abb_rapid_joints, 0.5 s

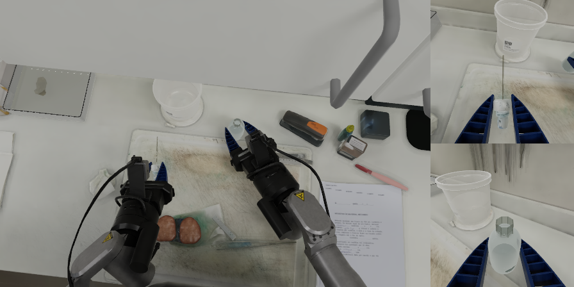R joints -19 -24 35 -75 51 -3 -15, 500 -37 62, 78 55 -29, 58 -82 0, 42. L joints 8 27 -38 -125 -31 57 29, 365 152 85, 82 -2 -57, 8 -99 14, 26. Camera 161 -22 986, 30 3 -95, 12 -99 0
T_ROB_R: MoveAbsJ [-19.5,-23.8,35.0,-75.4,51.0,-3.0,-15.0], vmax, fine, tool0;
T_ROB_R: g_MoveTo 41.5;
T_ROB_L: MoveAbsJ [8.4,27.2,-37.7,-125.0,-30.6,57.1,29.4], vmax, fine, tool0;
T_ROB_L: g_MoveTo 26.5;

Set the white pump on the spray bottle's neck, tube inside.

T_ROB_R: MoveAbsJ [-19.5,-25.4,36.9,-76.7,50.9,-5.7,-14.7], vmax, fine, tool0;
T_ROB_R: g_MoveTo 30.4;
T_ROB_L: MoveAbsJ [6.2,28.6,-35.7,-130.5,-20.3,59.8,30.4], vmax, fine, tool0;
T_ROB_L: g_MoveTo 13.8;
